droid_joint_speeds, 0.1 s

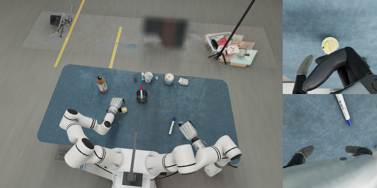R joints 18 -76 -28 -84 -99 100 -57, 276 -328 128, 48 -9 -87, 65 71 29, 62, tips 3 87 132, -6 142 144, -16 85 90, -29 92 71, -48 91 67. L joints -43 -95 -18 -104 22 71 50, 402 139 66, 1 -47 -88, 100 2 0, 76, tips 2 83 133, 13 148 141, 21 84 89, 45 91 98, 52 87 60. Camera -99 -32 1259, 47 3 -88, 10 -100 2

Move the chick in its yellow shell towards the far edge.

[0.00, 0.00, 0.00, 0.00, 0.00, 0.00, 0.00, 0.34, 0.000, 0.000, 0.000, 0.000, 0.000, 0.000, 0.000, 0.000, 0.000, 0.000, 0.000, 0.000, 0.000, 0.000, 0.000, 0.00, -0.02, 0.01, 0.03, 0.01, -0.01, -0.01, 0.27, 0.000, 0.000, 0.000, 0.000, 0.000, 0.000, 0.000, 0.000, 0.000, 0.000, 0.000, 0.000, 0.000, 0.000, 0.000]
